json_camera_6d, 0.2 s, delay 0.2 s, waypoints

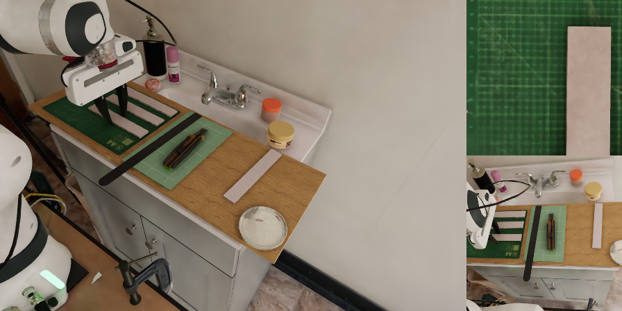R -311 -108 794, -7 71 70, 55 -56 62, 38. Camera 533, 7 -71 -70
{"arm": {"position": [-0.311, -0.108, 0.794], "rotation": [-0.833, -0.428, 0.352, 0.549, -0.557, 0.623], "gripper": 0.038}}

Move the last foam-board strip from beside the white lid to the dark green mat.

{"arm": {"position": [-0.256, -0.115, 0.750], "rotation": [-0.679, -0.548, 0.489, 0.731, -0.440, 0.522], "gripper": 0.046}}
